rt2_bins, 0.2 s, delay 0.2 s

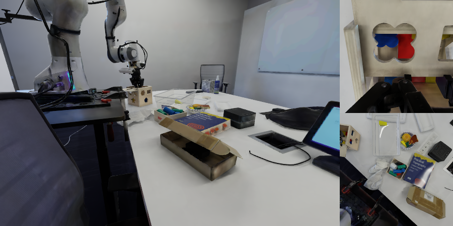R 369 393 119, 12 8 -99, -51 86 1, 36. Camera 143 -812 315, 36 88 -31, 93 -38 0

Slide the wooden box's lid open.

0 124 126 128 128 128 128 148
